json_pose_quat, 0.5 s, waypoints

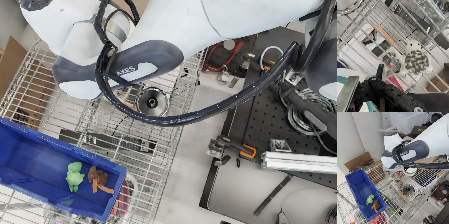R 736 114 60, -3 -1 -100, 64 77 -2, 86. Camera 433 325 758, 11 -27 -96, -93 -38 0
{"arm": {"position": [0.736, 0.114, 0.060], "rotation": [0.011, -0.342, -0.940, 0.009], "gripper": 0.086}}

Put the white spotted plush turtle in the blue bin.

{"arm": {"position": [0.749, 0.116, 0.013], "rotation": [0.004, -0.325, -0.946, 0.001], "gripper": 0.085}}
